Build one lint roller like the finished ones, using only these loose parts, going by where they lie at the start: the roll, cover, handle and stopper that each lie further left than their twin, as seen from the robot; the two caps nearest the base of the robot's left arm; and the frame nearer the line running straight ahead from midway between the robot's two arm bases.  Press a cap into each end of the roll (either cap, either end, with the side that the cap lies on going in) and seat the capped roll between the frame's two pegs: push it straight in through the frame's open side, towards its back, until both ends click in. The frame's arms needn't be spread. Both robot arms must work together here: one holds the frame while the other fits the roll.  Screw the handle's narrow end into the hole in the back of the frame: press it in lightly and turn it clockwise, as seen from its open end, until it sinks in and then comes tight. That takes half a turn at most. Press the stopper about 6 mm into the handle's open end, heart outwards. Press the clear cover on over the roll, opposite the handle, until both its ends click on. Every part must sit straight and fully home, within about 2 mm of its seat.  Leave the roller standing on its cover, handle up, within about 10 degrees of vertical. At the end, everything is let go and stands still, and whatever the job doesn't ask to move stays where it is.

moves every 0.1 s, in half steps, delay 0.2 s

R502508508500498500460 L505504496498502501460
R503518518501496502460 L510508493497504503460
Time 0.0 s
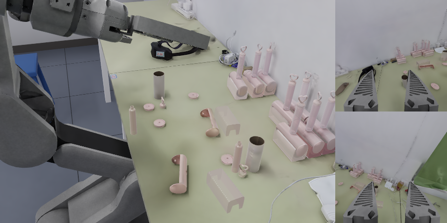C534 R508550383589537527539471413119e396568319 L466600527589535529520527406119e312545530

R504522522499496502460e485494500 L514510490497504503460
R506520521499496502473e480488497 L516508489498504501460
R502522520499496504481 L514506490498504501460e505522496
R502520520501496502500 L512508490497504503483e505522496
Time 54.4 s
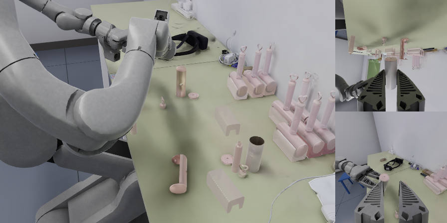C534 R495614513505548588599511488056e462586362 L486624523582517445553515583041e356552557

R508532500502496499500 L493508490449492540490e484498496
R510532499504496499500 L491510490442488544490
R508530500 L491510490448490538490
R508530500502496499500 L491506492450492537490
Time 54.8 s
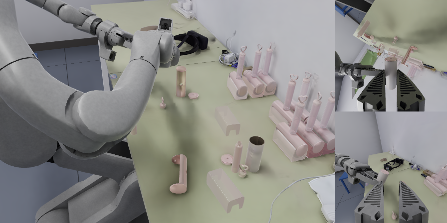C534 R498618513503545589599510491056e461586361 L486625522582517445536560572041e356550558

R508532500504496499500 L495504497445490541490e495510497
R509528502504496499500e487512506 L497504497449490540490e493516496
R505528503504496499500 L499500496446488538490
R507528504504496499500 L499502498443488541490
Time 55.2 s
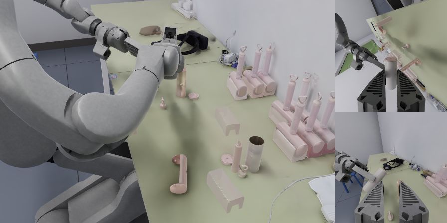C534 R500624513502543590599508494056e460587361 L485626521581518444511588545041e356550558

R507528502 L497504497450490537490
R505528503504496499500 L499498498452490535490e508516498
R505528505504494499500 L499500498445490541490e510522497
R505530503504496499500 L496498495448490536490
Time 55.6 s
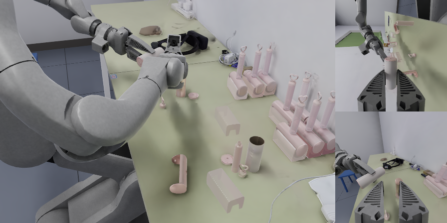C534 R503628513500540592600507497056e459589362 L485626521581519445483598509041e358552558

R507526504504496499500 L499494498450490535490
R507528504504496499500 L498502499445490539490
R507528504504496499500 L498500501452492535490
R507526504504496499500 L500492500472502525490
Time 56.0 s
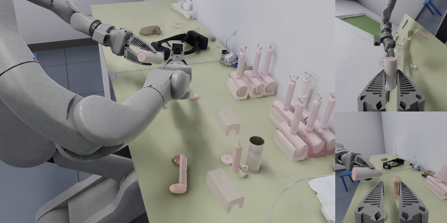C534 R505633514498538593600506499056e458590365 L484626520581519444457584467041e361554558

R507528504504496499500 L496492495486510516490e515504502
R505524505503496497500 L501486498493512510490e510512499
R505522505503496497500 L499490496491510511490
R505520505504496499500 L499490496491510511490
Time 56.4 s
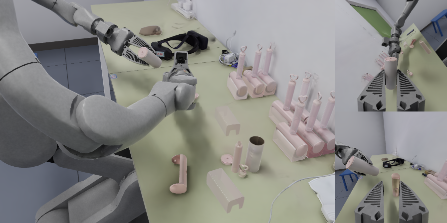C534 R507638514497535593600504502056e457592368 L484625520576522439444571457041e365554559

R508520506504496499500 L499488498494510508490
R506516507 L502488499496508507490
R504514505502496499500 L502490499496508507490e506510498
R501514504 L500494500496508507490e503514497
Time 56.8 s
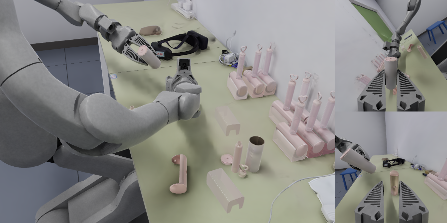C534 R509642514495533594600503504056e457593372 L483624519570524433437564456041e368555560

R503514503501498498500 L499496498494506508490
R501512504 L499496498496504507490
R499512504502498499500 L502496499497504505490
R499510504502496499500 L499498498497506505490e503512497
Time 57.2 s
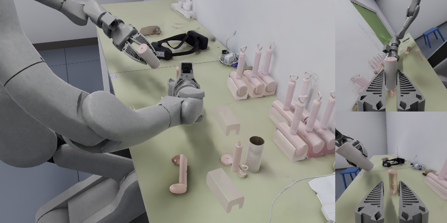C534 R511644514494532594600502505056e458593375 L483623519566525429431559457041e370557559

R499508504 L502496499
R501506504 L502496499497502503490
R499508504502498499500 L500498500497502505490
R499508504 L500498500497504505490
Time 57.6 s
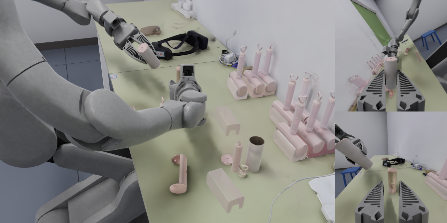C534 R511646515493531595600501507056e458593377 L483623519563526427428556458041e371558559

R499510504 L499496498497504505490
R499508502501498498500 L500496500497502505490
R497508503 L499498498497504505490
R497508503 L498498499497504505490e501508498
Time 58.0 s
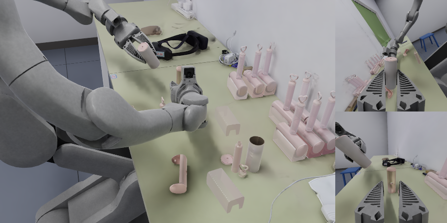C534 R512647515493530595600501507056e458594379 L483623519561527425426552458041e372558559

R499508504500496500500 L502494499497502503490e501508498
R499508504e498502523 L499498498497502503490
R501508504 L497502497497504505490
R497504503
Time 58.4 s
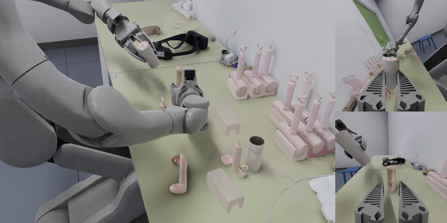C534 R513648515492530595600500509056e458594381 L482622518558527423423549459041e373559559

R494506502
R496504501
R496502501
R496502501
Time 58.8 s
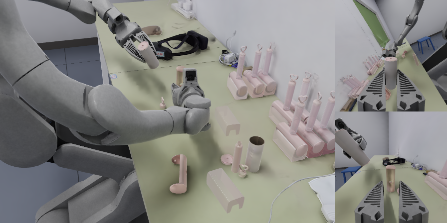C534 R513649515492530595600500509056e457594383 L482622518557527423422548460041e374559559

R496502501
R496502501
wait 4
R498502507502500499500
R499504513
R498504515500502500500
R498502515
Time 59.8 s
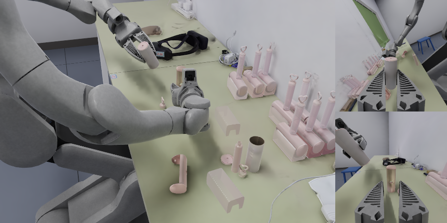C534 R512650516492529595600500509056e457594384 L482622518557527422422548460041e374559559

R498500513
R499504511
R503502510500502500500
R504500507
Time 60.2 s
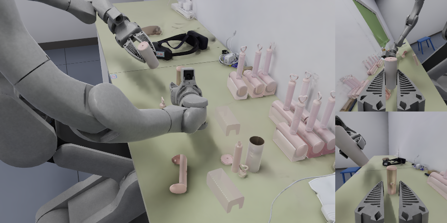C534 R511650519492529595600500508056e457594386 L482622518557527422422548460041e374559559

R502500506
R502502506
R502504508
R503500510
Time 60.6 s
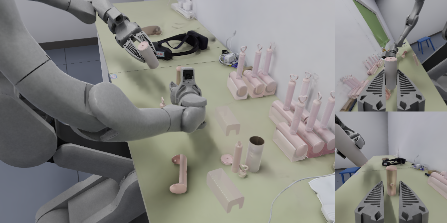C534 R511650520493529595600501507056e456594387 L482622518557527422422548460041e374559559

R503498510
R503500510
R505500509
R505498509
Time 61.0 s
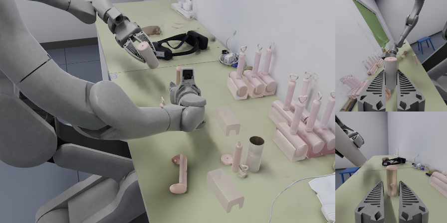C534 R511651522493529595600501507056e456594389 L482622518557527422422548460041e374559559

R503498510
R502500508
R504498505
R503498503
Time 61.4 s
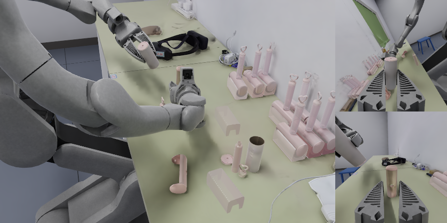C534 R511652523493529595600501507056e456594391 L482622518557527422422548460041e374559559

R502498501499500498462
R502498501499500498462
R504498499499500498479
R504500499500500500485
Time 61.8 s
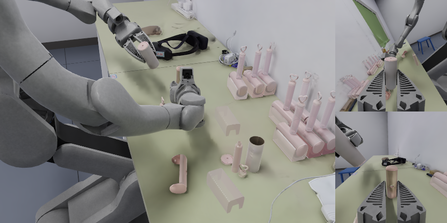C534 R511651524493529595600500507035e456594392 L482622518557527422422548460041e374559559

R504498499500500500485
R502498499500500500485
hold
hold
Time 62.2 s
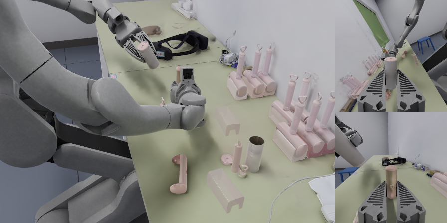C534 R511651523493530595600500507035e457594391 L482622518557527422422548460041e374559559

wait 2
R499472498
R497446497501498498490
R485444484507490488490
R477454469512484482490
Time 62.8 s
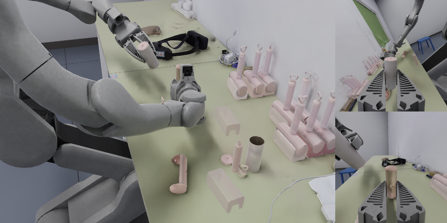C534 R511646524492529595600499508035e457594388 L482622518557527422422548460041e374559559

R466462462514478477490
R464464460514476475490
R463466459514476475490
R464464460516476475490
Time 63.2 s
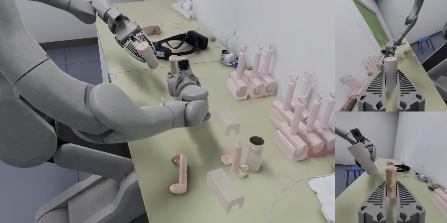C534 R504637518482522596596483522035e459593383 L482622518557527422422548460041e374559559

R464462462515476473490
R464460462515474473490
R464458462516474475490e510492522
R465458466516474477490
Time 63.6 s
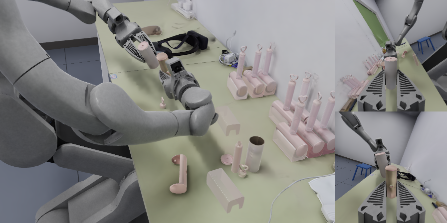C534 R496630510468517593586464536035e460592383 L482622518557527422422548460041e374559559

R477476484511484487490
R495488497505496495490
R502494501
hold
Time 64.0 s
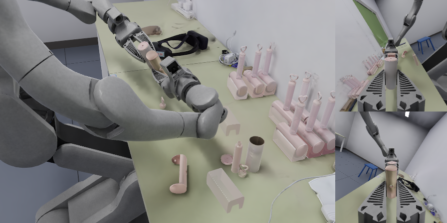C534 R491625505459514590578453542035e461591386 L482622518557527422422548460041e374559559

hold
hold
hold
hold
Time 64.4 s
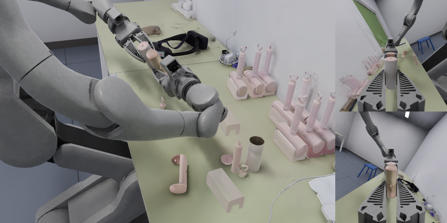C534 R491624505460514590578453542035e461591386 L482622518557527422422548460041e374559559

hold
L505500490
L512502482499502498490
L512504478
L513502480
L513500482
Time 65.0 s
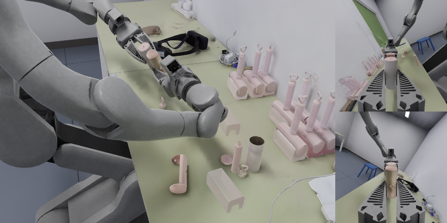C534 R491624505460514590578453542035e461591386 L484623516556527422422548460041e374560559

L512502482
L508502485
Re510494491 L507500488
Re510492491 L509500487
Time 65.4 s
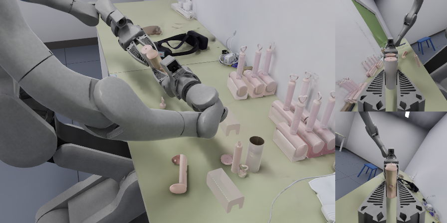C534 R491624505460514590578453542035e462591385 L486623513556527422422548460041e375561559

R508494500 L509502487
R502496501 L507502488
L505500490
L505500490
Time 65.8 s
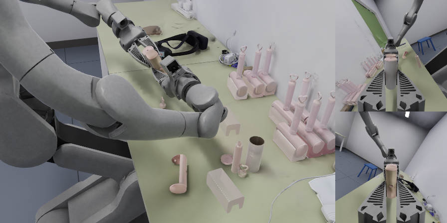C534 R491625505460514590578453542035e462590385 L487623510556527422422548460041e375562559

L505502490
L506502492
L506500492
L506500492
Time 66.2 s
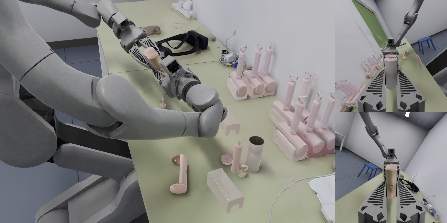C534 R491625505460514590578453542035e462590384 L488624509556527422422548460041e375562558

L504500493
R498498501 L502500493
R495496504e507494496 L502498491
R491496507 L501498489
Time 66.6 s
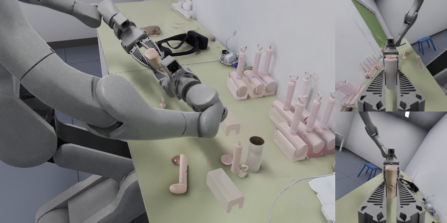C534 R492625505460514591578453542035e463590384 L489624508557527422422548460041e375562558

R491494507502498499490 L503498489
R491496505 L503500489
R490494507 L501498487499502498490
R490492507 L501498489
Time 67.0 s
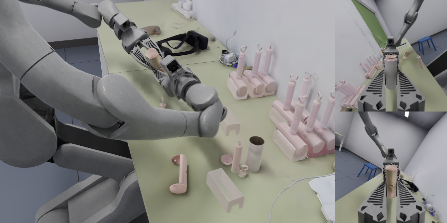C534 R491625505460514591578453541035e463590383 L489624507557527422422548460041e375562558

R488494508 L499498490
R488494508 L499496490
R488492508e505496509 L499496490
R488492508 L499498490
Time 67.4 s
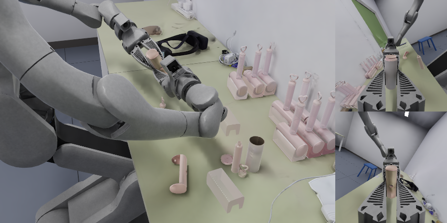C534 R492625505461515591578453541035e463590383 L490624507557527422422548460041e375562558

R488492508 L499496490
R486492508 L499496490
R486492508 L497496490
R486492508504496499490e499500513 L497496488
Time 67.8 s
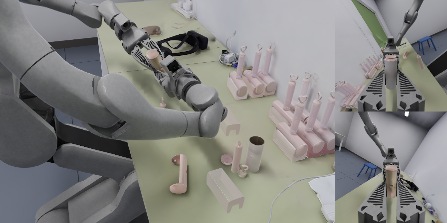C534 R492625505461515591578453541035e463590383 L490624507557527422422548460041e375562558

R484492509e500500515 L499496488
R484490511 L499496488
R484490511 L499496488
R484490511 L499496488
R484490511 L499496488
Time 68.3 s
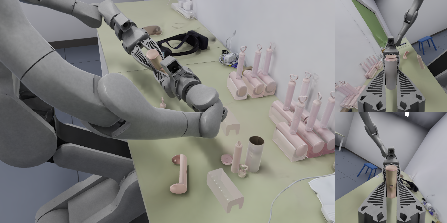C534 R492625505461514591578453541035e463590383 L490624507557527422422548460041e375562558

R484490511 L499496488
R484490511 L499496488
R484490511 L499496488
R484490511 L499496488
R484490511 L499496488
R484490511 L499496488
R486492508 L497496490
R488492508 L498496492
R491494505 L496496495
R493494504 L497498497
R494496502500500500490
R498498501e502498491 L499498498
R499500498 L498500501500500500490
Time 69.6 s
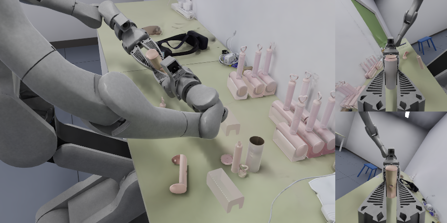C534 R492624505460514591578452541035e463590384 L490624507557526422422548460041e376563558

R501502498 L497502503
hold
hold
hold
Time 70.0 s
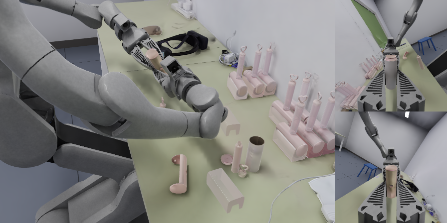C534 R492624505460514591578452541035e464589384 L489624507556526422422548460041e376563558

hold
R502500499500500500528
R502500499500500500528
R500502500500500500521
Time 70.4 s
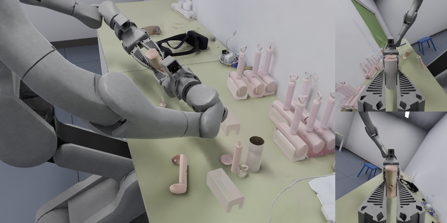C534 R492624505460514591578452541040e464589384 L489624507556526422422548460041e376563558

hold
hold
hold
hold
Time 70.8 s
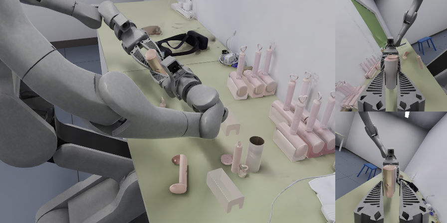C534 R492624505460514591578452541060e464589384 L489624507556526422422548460041e375563558

R505498488 L497496505
R510496476 L492494509501498502490
R515496471 L489496512
R512496476 L488500510
R507496475498504501500e500498463 L491500498495498505490
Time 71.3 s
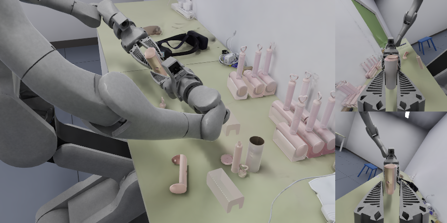C534 R493624502460514591577452542060e464589382 L488623509557527422422548459041e374561559

R504498470e497498447 L492502486492496509490
R500504465497504503500 L492506479491496511490
R500506477 L494504487493496506490
R493506481497506505500 L496504487493496506490
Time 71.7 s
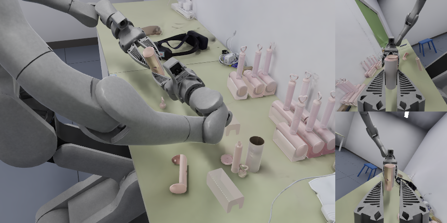C534 R494623497461514591578453540060e464588375 L487623507557526422421543456041e373560559

R484506480495508505500 L496504480492496509490
R477512471493508506500 L496504478493496510490
R482512474495506505500 L495504483494496508490
R481512476495508505500 L493504483494496508490e484506494
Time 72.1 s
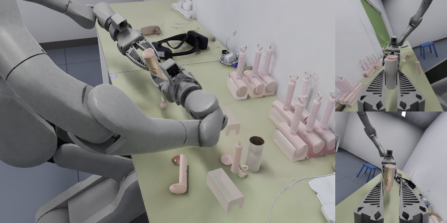C534 R492622494465514593582456537060e461588366 L486623504558525423420536452041e371559559

R481510476495510505500 L495504483492496509490e483510492
R478510473496510507500 L488512474490498509490
R481510476495508505500 L491508477492498509490
R479510477495508505500 L496504487480492524490
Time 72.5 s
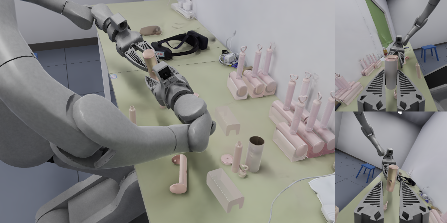C534 R488623490470515594585460533060e457586355 L485623501559524423420530448041e368558559

R481508476495508505500 L498504494470488540490
R478510473496510507500 L492510494468490547490
R481508476495508505500 L492510494472492539490e489492499
R479512477495508505481 L492510494470492542490e487498498
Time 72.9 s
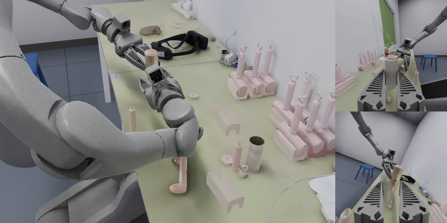C534 R485623486475515596589464529060e453584347 L486622500560522423421502438041e367557559

R481510476497510505481e469492463 L492508494465488545490
R478512475496510507491e464490462 L491508492464488550490
R477514477496508507500 L493508496472492539490
R479516479496508507500 L495506497472492539490e493504498
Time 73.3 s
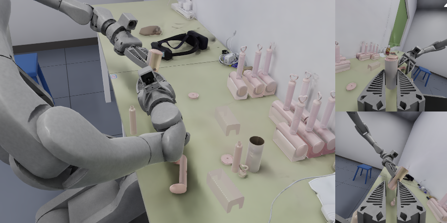C534 R481624482480516597592468524040e448582340 L486622500560522423432464437041e366555559

R483514476498510507500 L499502498465488545490e493508496
R482514474496512507500 L494504493460486551490
R484512482497508505500 L494506493473492537490
R484516482497508505500 L497502497473492537490
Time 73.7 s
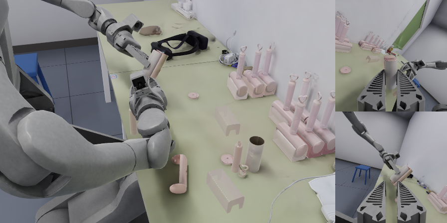C534 R478626478486517598594473518041e444579334 L485623500560522423453431444041e366554559

R486516479498510507500 L500500500467488545490e503516497
R480518474498510509500 L498504499462488550490e505522495
R484516482498508507500 L499502496473492535490
R485518484498508507500 L499502498473492535490
